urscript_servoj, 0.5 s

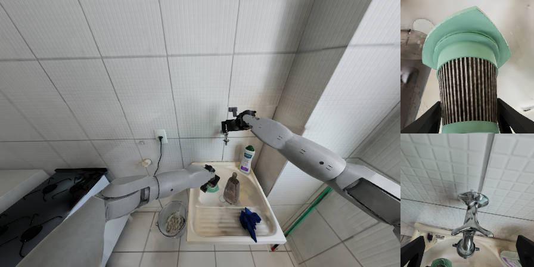R joints -63 -38 56 96 -102 -45 -56, 766 -115 435, 77 14 -62, 17 -98 0, 89. L joints 65 24 -97 -71 -92 -40 21, 679 -15 33, 37 -20 -91, 61 79 8, 55. Torso joints -153. Base. Camera 149 61 779, 85 1 -53, 0 -100 -2
servoj([-1.1038, -0.6675, 0.9718, 1.6693, -1.7839, -0.7826, -0.9690]) # right
rq_move(2) # right
servoj([1.1297, 0.4130, -1.6919, -1.2462, -1.6072, -0.7066, 0.3663]) # left
rq_move(98) # left
set_torso([-0.153])
set_base([0.000, 0.000, 0.0000])

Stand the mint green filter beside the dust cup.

servoj([1.0159, 0.3438, -1.6700, -1.0970, -1.7339, -0.6365, 0.2595]) # left
rq_move(126) # left
set_base([0.000, 0.000, -0.0003])
